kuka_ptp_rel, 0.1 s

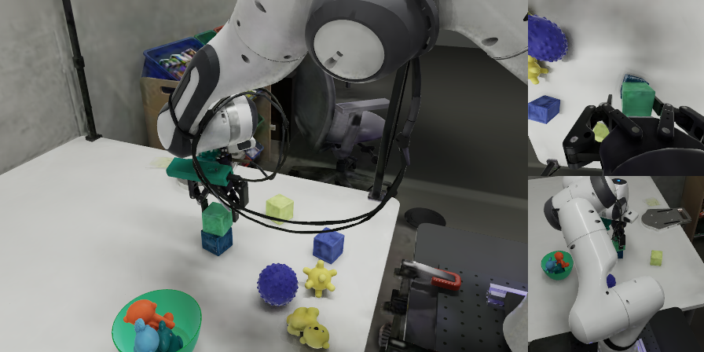R joints 14 57 -34 -94 41 135 52, 632 -185 94, -3 0 -100, 100 0 -3, 76. Camera 242 506 644, 33 -81 -49, -93 -38 0

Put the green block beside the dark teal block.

PTP_REL {A1 0.07, A2 0.04, A3 -0.09, A4 -0.01, A5 0.30, A6 0.03, A7 -0.12}
GRIP(72.2)
